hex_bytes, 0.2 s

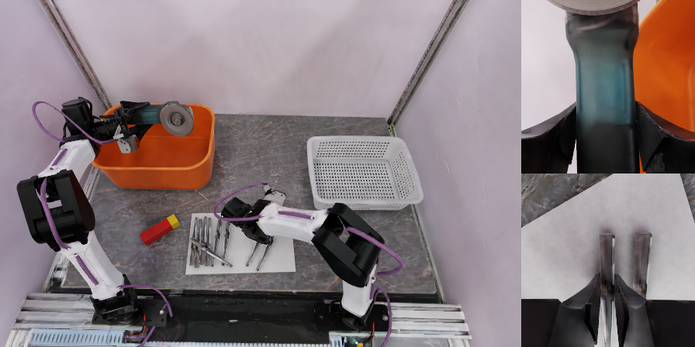R 16 892 355, 20 86 46, 91 1 -42, 13. L -332 660 641, 90 9 44, 7 94 -34, 56. Camera 913, 1 84 55, 100 -1 0

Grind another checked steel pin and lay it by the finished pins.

8477F176F8827FA84BFFF800800800800800800CC8
